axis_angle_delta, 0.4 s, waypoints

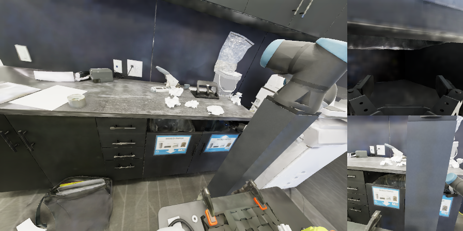R 418 -166 -133, 86 43 -27, -44 90 2, 84. Camera -331 623 431, 80 -27 -53, -21 -96 18

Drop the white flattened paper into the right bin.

position: -0.1 -0.2 0.1; rotation: -0.88 -0.31 -0.36 0.1; gripper: 8.5
